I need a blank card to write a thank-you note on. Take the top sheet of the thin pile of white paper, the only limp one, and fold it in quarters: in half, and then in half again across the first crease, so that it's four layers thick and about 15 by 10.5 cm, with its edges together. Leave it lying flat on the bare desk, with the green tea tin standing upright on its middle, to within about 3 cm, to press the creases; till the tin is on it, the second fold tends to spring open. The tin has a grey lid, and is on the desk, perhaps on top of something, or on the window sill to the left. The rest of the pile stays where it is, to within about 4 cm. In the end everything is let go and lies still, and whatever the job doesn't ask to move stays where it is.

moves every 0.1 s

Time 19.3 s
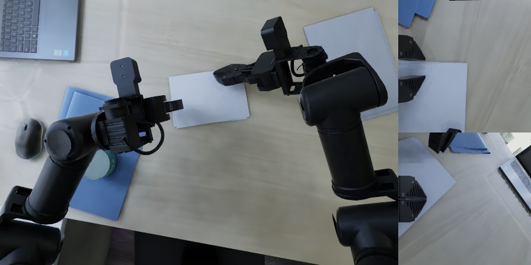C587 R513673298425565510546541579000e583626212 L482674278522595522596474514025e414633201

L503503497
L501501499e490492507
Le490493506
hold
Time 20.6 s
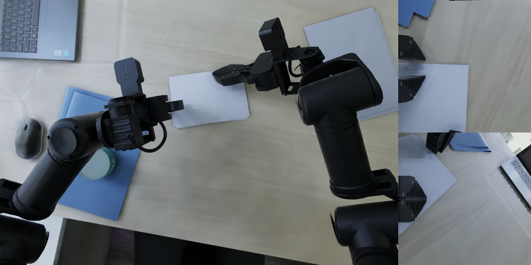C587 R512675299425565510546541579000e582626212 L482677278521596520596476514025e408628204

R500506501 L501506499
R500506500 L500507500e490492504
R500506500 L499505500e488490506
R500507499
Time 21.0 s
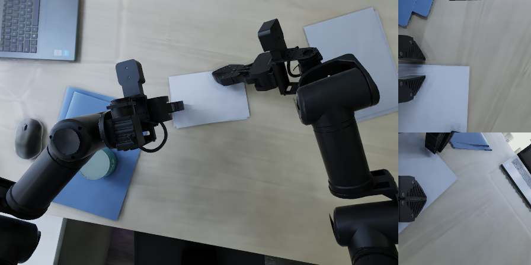C587 R512677299425565510546541579000e581626212 L482679278521596520596476515025e405626205

R500507499
R500507499
R500500500500500500500
R500500500
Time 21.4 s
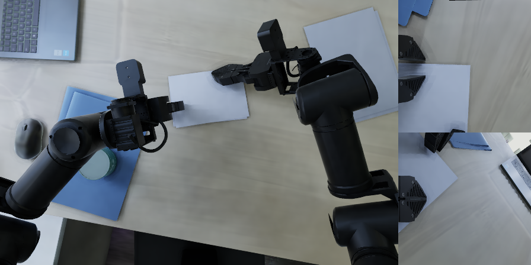C587 R512677299424564511545540579000e581626212 L482678278521596520596476514025e405626206

hold
hold
L500500500500500500475
L500500500500500500475
L500500500500500500484
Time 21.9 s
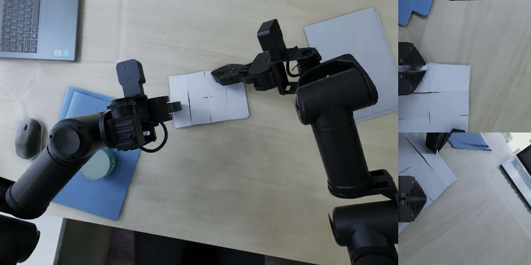C587 R512677299424564511545540579000e581626212 L482678278521596520596476514009e405626206

L499500500500500500492
L499500500500500500492
L499501500500500500492
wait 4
L500494500500500499492
L501487500501499497492
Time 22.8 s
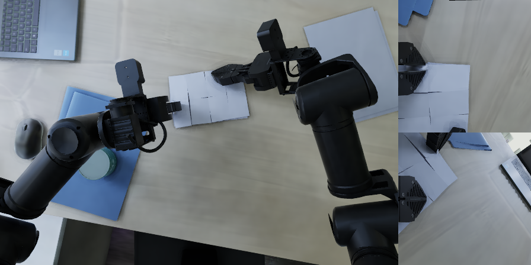C587 R512677299424564510545541579000e581626212 L482677278522595521596475514009e404625206

L505475501501499495492
L508467501501500493492e487487507
L506477502502501496492e485484509
R501502500 L511479502502501496492
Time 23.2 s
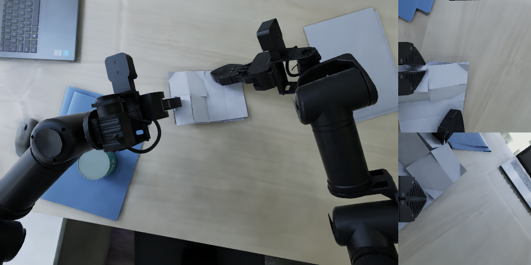C587 R511677299424564510545541579000e581626212 L485667279529593522593468515009e401622208

R502502500 L520474501501501493492
R502502500 L517476502501501494492
R502503500 L522479503501501494491e500493511
R503503500 L530478503502501492491e503493513
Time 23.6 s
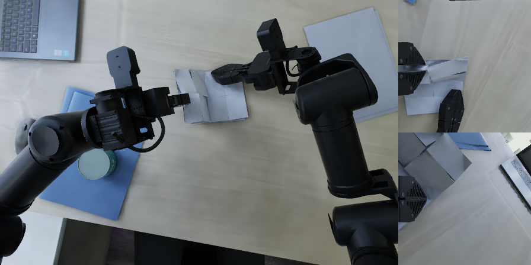C587 R512677300424564511545540579000e581626212 L492659280537590523590459514009e402621210

R501502499e504497502 L525483502502501494492
Re504497502 L526489502501500494492
L534491504501500492492
L527495503501500494492e509500509
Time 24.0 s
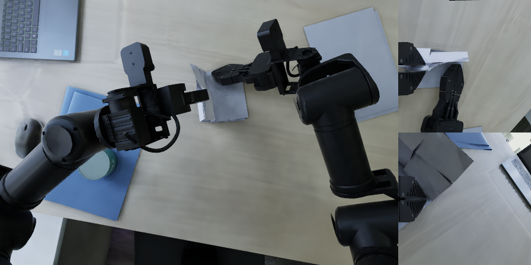C587 R512677299424565511546540579000e582626212 L504654281546585525586450513009e406622213

L526502504500500495492e508500508
L531505505501501494492
L524506503501500495492
L518510503500499496492
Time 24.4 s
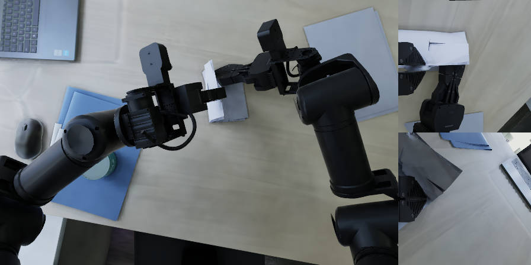C587 R512677299424565511546540579000e582626212 L515655283553581526581443512009e411623216

L522514504500500495492
R501497500 L519514503499500502492
R502495500 L511512502498499510492
R515492503 L510511502498499514492
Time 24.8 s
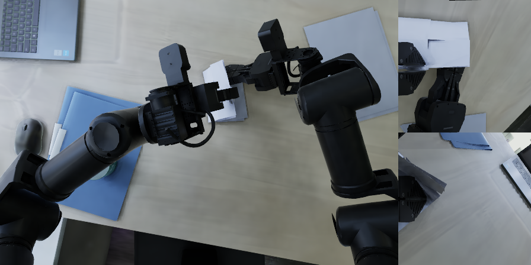C587 R513677299424565510545541579000e583625212 L521659284548584525584448513009e419625219

R527490507 L511512503497500516492
R536489511 L511513503498500514492
R536487512 L512513503499500511492
R531487511 L511514500498501509492e515485520
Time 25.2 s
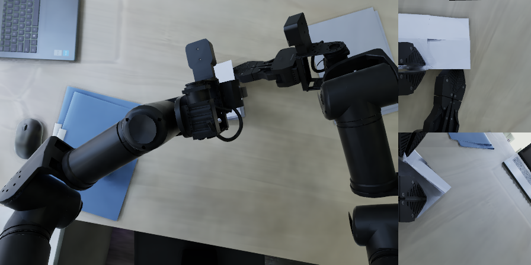C587 R526675301425565509546541579000e590622213 L526665284532592522592465514009e429623225

R529483511 L512518501499501505492e508486517
R529479511 L510523504
R511480509 L508524500
R493484506 L506520499
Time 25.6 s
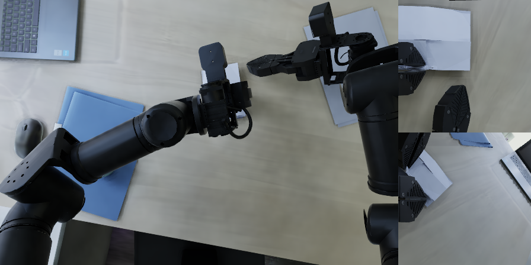C587 R534670303425565510546541578000e594619214 L529673286529593522594467514009e432620229

R479494501 L503513498
R478500500 L502507498e497494506
R480504498 L502504498e496491508
R485503498 L500502500
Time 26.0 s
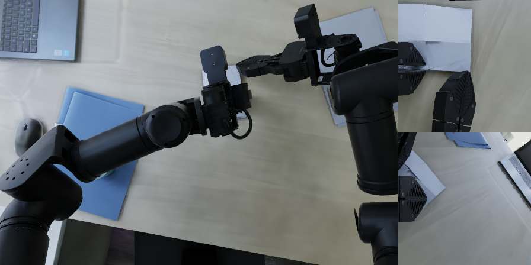C587 R528671303425565510546541579000e590620214 L530676285529593522594468514009e432619230

R491500500
R494501501
R496503501
R496505501 Le497493506
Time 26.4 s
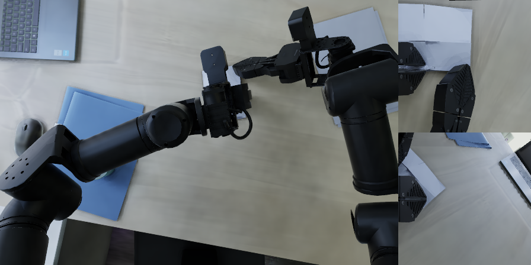C587 R526673303425565510546541579000e589621214 L530676285529593522594468514009e432618230

R497505501 Le497492506
R497505501
R497504501
R497502501
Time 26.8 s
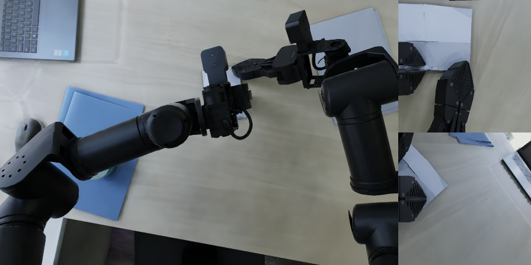C587 R526676303425565510546541579000e589622213 L530676285529593522594468514009e431617231

R497499501
R498497501
R498497502
R498497502
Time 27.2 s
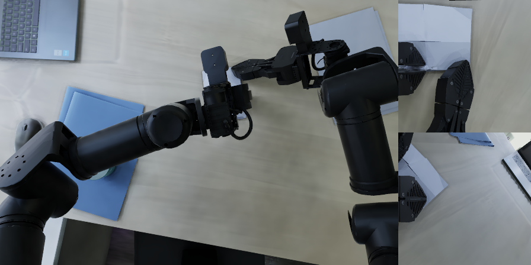C587 R526676302425565510546541579000e588622213 L530676285529593522594468514009e431617231

R498497502
R498497501
R498497501
R499498501
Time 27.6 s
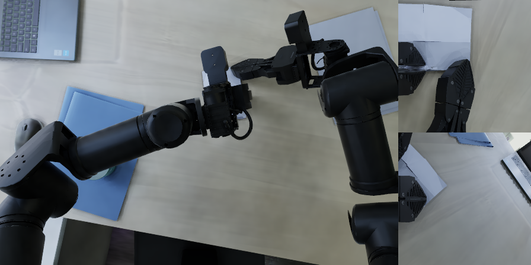C587 R525676303424565510546541579000e588622213 L530676285529593522594468514009e431617232

hold
hold
hold
hold
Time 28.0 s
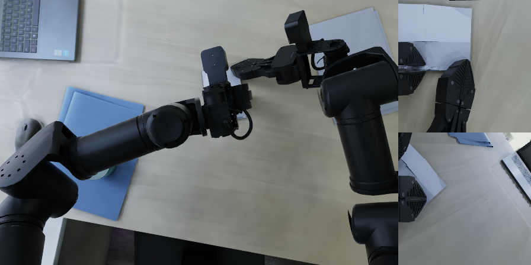C587 R525676303424565510546541579000e588622213 L530676285529593522594468514009e431617232

hold
hold
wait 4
L500500500500500500514
L500500500500500500514
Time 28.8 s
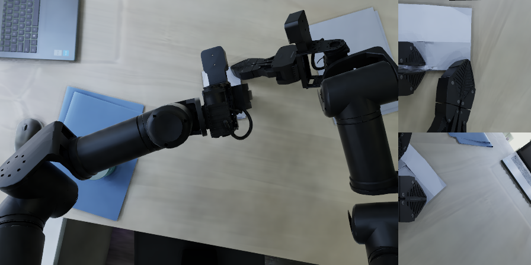C587 R525675303424565510546541579000e588622213 L530676285529593522594468514013e431617232

L500500500500500500511
L500500500500500500505
hold
hold
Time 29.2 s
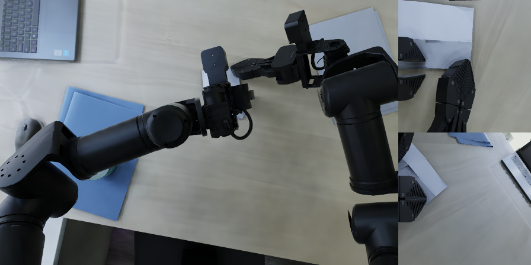C587 R525675303424565510546541579000e588622213 L530676285529593522594468514021e431617232

hold
hold
L496483498500501500508
L492466496501502501508
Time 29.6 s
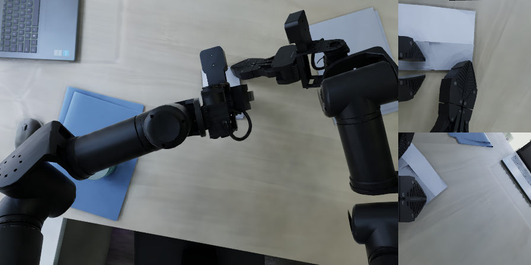C587 R525675303424565510546541579000e588622213 L528673284528594521594469513024e428616232

L483458495504505500519
L475462490505508499515
L468477488505509499525
L469487486505510498518e456485491
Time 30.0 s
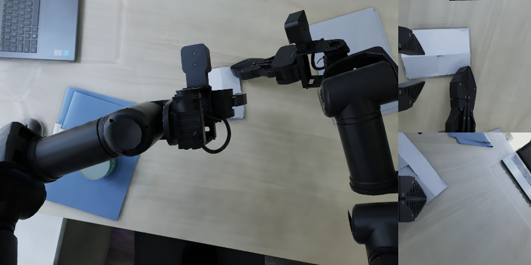C587 R525675303424565510546541579000e588622213 L518661280532592523594467500047e416611231

L468493485505510498512e456484488
L480496490503506499505
L480497490503506500516
L474496486504508499515
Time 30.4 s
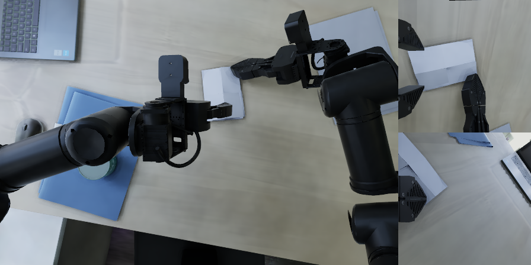C587 R525675303424565510546541579000e588622213 L508659275536590524593465488061e402606226

L466495486505508499511
L480496490503505500500
L480497490503505500515
L473496486504507500515
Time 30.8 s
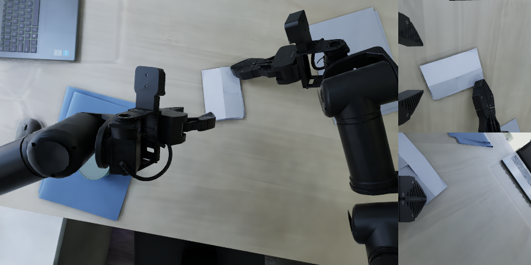C587 R525675303424565510546541579000e588622213 L497658270540588525591465478075e391602219

L465496486505507501511
L480496490504505500505
L480497490503504501515
L473496486504506502514
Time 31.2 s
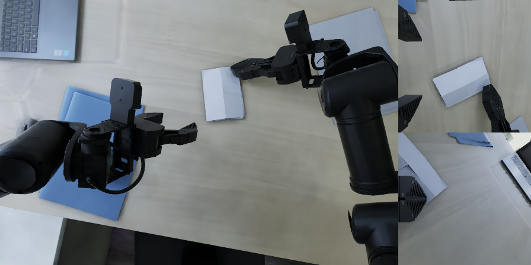C587 R525675303424565510546541579000e588622213 L487656265541587527589468469088e382595211

L466496486505507502511
L480497490503504501505
L479498490502503502510
L473496486503505503509
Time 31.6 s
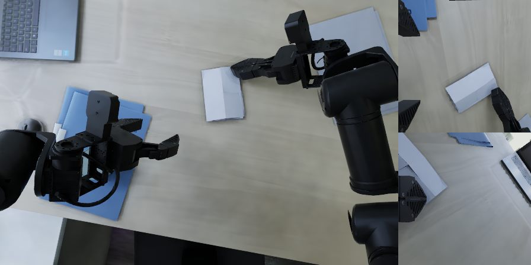C587 R525675303424565510546541579000e588622213 L476655260541587528587471461099e374587202

L466496485504506504508
L480497490503504502500
L479498490503503503500
L473497486503505504500
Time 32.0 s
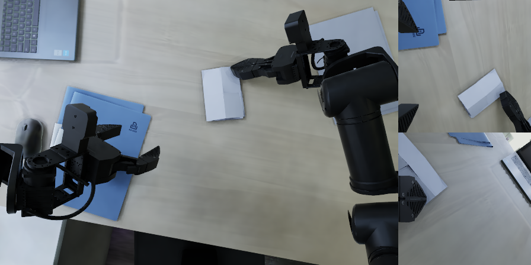C587 R525675303424565510546541579000e588622213 L466654255539587529586477454105e369579193

L467496484503505505500
L479497490502503503500
L479497490502503504500
L473496487503504505500
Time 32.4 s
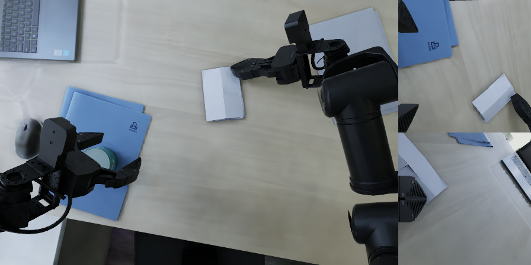C587 R525675303424565510546541579000e588622213 L455653250536588530584483449105e367569183

L467495485504505506500
L479497490502503504500
L479498489501502504500
L475498486502504505500e504469476
